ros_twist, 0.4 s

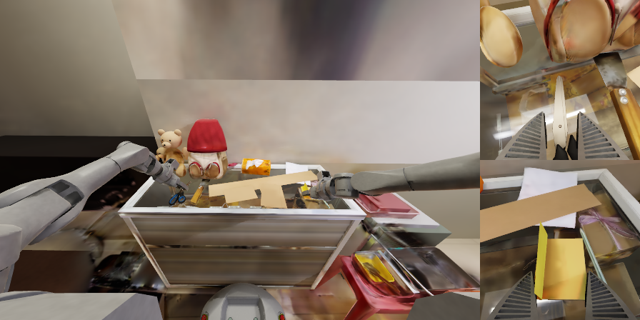R 488 -388 19, 63 -12 -76, -18 -98 0, 79. L 547 376 20, 48 -15 -87, -30 -95 0, 48. Base. Camera -107 27 596, 87 0 -50, 0 -100 1

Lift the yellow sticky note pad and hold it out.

right_twist: {linear: {x: 0.000, y: 0.012, z: 0.056}, angular: {x: 0.01, y: -0.01, z: 0.04}}
right_gripper: {position: 0.072}
left_twist: {linear: {x: -0.016, y: -0.008, z: 0.057}, angular: {x: 0.00, y: 0.01, z: -0.02}}
left_gripper: {position: 0.050}
cmd_vel: {linear: {x: 0.000, y: 0.000}, angular: {z: 0.000}}
